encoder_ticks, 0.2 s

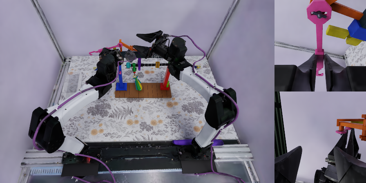R joints 25 97 83 24 -29 104, 411 7 432, 58 80 16, -3 22 -98, 60. L joints -35 81 66 14 -34 70, 419 163 369, 100 -2 -1, -1 -34 -94, 14. Camera -199 42 899, 57 -4 -82, -3 -100 2
2328,3154,2991,2326,1718,3235,60,1652,2968,2801,2202,1664,2842,14

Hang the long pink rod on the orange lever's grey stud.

2328,3154,2991,2326,1718,3235,60,1642,2974,2774,2242,1661,2659,0
